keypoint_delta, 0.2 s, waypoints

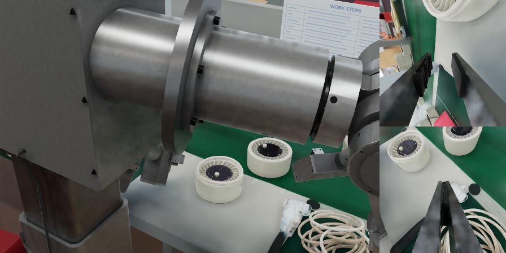R 296 728 960, -32 73 60, 94 14 33, 0. L -43 771 1110, 28 63 73, -24 78 -58, 25. Base. Camera 887, 0 51 86, 100 0 0

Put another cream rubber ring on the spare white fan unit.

R501501498477499489522505505 L500500500501496503499504497 B500500500
